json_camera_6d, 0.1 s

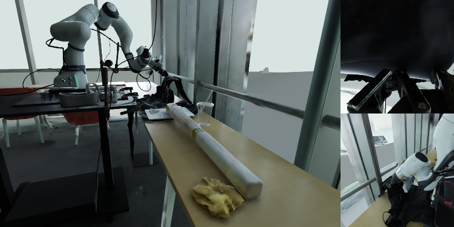R -17 -309 1609, 67 60 44, -36 -26 90, 37. Camera 372, 0 -96 -28
{"arm": {"position": [-0.017, -0.309, 1.609], "rotation": [-0.653, 0.756, -0.045, -0.360, -0.258, 0.897], "gripper": 0.037}}

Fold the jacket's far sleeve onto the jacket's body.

{"arm": {"position": [-0.049, -0.278, 1.603], "rotation": [-0.702, 0.708, -0.071, -0.352, -0.259, 0.899], "gripper": 0.000}}
